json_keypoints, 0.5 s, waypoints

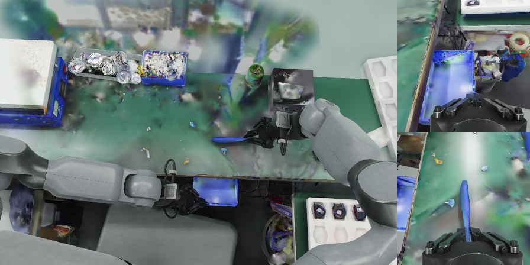R 502 -204 34, -3 51 -86, 98 20 8, 11. L 287 -130 -52, 12 -63 -77, -98 -19 0, 2. Camera 132 -136 1184, 30 7 -95, 23 -97 0
{"right": {"points": [506.3, -264.5, 137.4, 487.2, -206.9, 32.8, 517.6, -200.6, 35.3]}, "left": {"points": [273.5, -54.1, 40.6, 276.4, -131.7, -51.6, 298.5, -127.5, -51.7]}}

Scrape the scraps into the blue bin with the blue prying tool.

{"right": {"points": [506.4, -267.2, 119.7, 494.2, -209.0, 15.0, 513.8, -205.1, 16.8]}, "left": {"points": [273.8, -54.1, 40.5, 277.8, -131.6, -51.5, 297.5, -127.8, -51.6]}}
